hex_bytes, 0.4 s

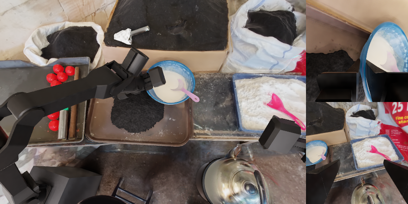R 311 357 92, 19 66 73, 97 1 -26, 86. L -22 575 308, 40 82 40, 87 -48 10, 5. Camera 628, 0 92 38, 100 0 0

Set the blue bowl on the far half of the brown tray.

7D96B38C688C6C462424E7FD7F68287CA7FA7DBAD4
